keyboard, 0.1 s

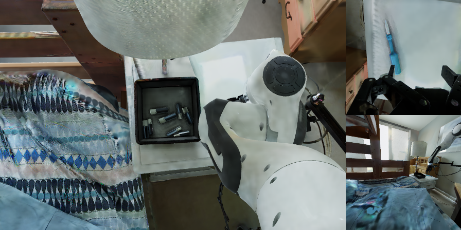R 198 886 231, 6 99 13, -97 9 -23, 88. Camera 1034, -1 98 22, 100 1 0

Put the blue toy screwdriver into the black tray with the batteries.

> d2 f6 w5 k2
